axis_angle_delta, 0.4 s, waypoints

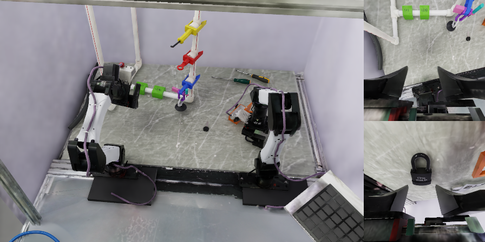R 210 -313 43, -1 -1 -100, 94 -33 -1, 81. L 202 276 228, 68 -17 -71, -24 -97 1, 87. Camera -740 -45 1165, 67 7 -74, 9 -100 -1

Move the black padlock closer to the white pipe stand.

right position: -0.2 -0.1 -2.3; rotation: 0.03 -1.00 0.04 0.9; gripper: 8.1
left position: 0.0 0.0 0.0; rotation: -0.07 -1.00 0.02 0.3; gripper: 8.7
